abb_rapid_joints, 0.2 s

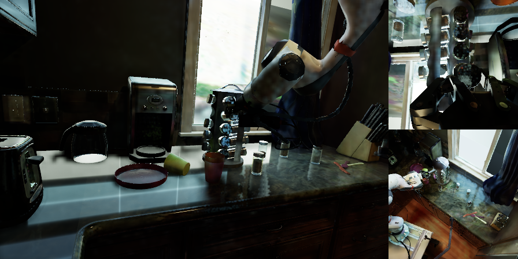R joints 20 6 -23 -128 -130 159 144, 656 -52 249, 81 -34 -48, 39 92 1, 43. Camera 80 583 349, 77 -60 -19, -60 -80 7
MoveAbsJ [19.8,5.8,-23.2,-127.7,-130.0,159.0,144.4], vmax, fine, tool0;
g_MoveTo 43.4;

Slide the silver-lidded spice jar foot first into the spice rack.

MoveAbsJ [19.4,8.4,-23.4,-125.0,-127.9,159.0,142.6], vmax, fine, tool0;
g_MoveTo 3.6;
